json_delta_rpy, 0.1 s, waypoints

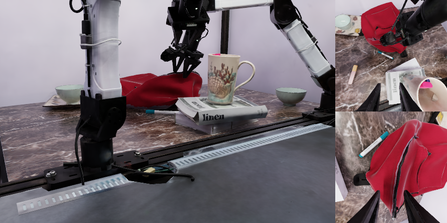R 351 -30 138, 31 16 -94, 92 18 34, 50. L 181 73 253, 58 -20 -79, -27 -96 4, 38. Camera -552 563 269, 83 -49 -25, -51 -86 -1

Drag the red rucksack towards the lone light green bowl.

{"right": {"position": {"x": 3.4, "y": 0.0, "z": -10.3}, "rotation": {"roll": 0.4, "pitch": 0.1, "yaw": 0.0}, "grip": 0.54}, "left": {"position": {"x": 16.6, "y": 45.8, "z": -27.5}, "rotation": {"roll": 3.6, "pitch": 8.5, "yaw": -3.6}, "grip": 0.47}}
